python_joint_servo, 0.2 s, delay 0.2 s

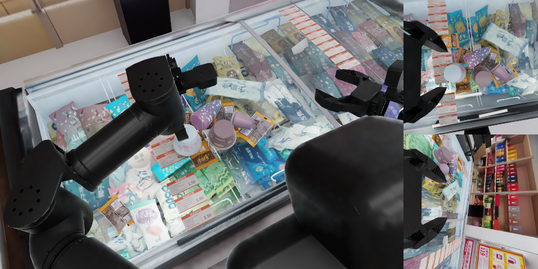R joints 23 -8 -46 -161 -25 63 38, 373 -329 171, 93 26 -26, 27 -96 0, 94. L joints -84 33 -79 -110 -3 66 -88, 461 66 95, 0 -16 -99, -99 15 -3, 94. Camera 55 204 757, 46 -23 -86, -45 -89 0
right.servo_j([0.394, -0.143, -0.808, -2.806, -0.444, 1.095, 0.660])
right.gripper.move(0.094)
left.servo_j([-1.463, 0.584, -1.381, -1.916, -0.055, 1.153, -1.528])
left.gripper.move(0.094)

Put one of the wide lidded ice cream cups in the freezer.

left.servo_j([-1.515, 0.593, -1.426, -1.967, 0.013, 1.191, -1.490])
